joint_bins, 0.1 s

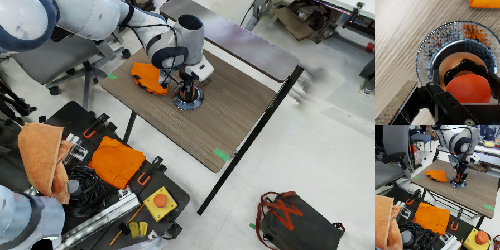R joints 32 57 -35 -96 45 138 23, 655 6 38, 0 0 -100, 75 67 0, 61. Camera 224 -349 850, 35 29 -89, 65 -76 1

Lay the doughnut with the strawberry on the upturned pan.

128 128 128 128 128 128 128 78
